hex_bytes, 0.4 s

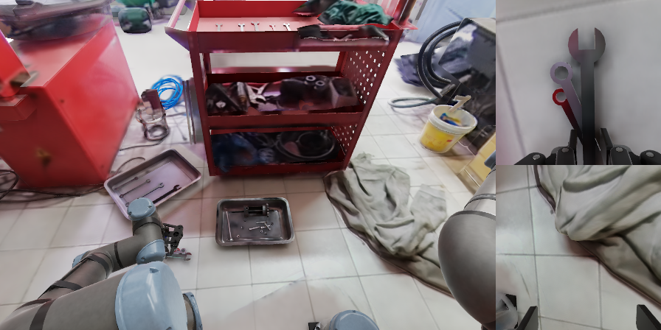R 691 688 352, -38 93 -1, 92 38 3, 88. L -311 931 406, 0 100 -1, -9 -1 -100, 24. Camera 959, 1 73 69, 100 -1 0

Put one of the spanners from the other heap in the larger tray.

800800800800800800000800800800800800800C11
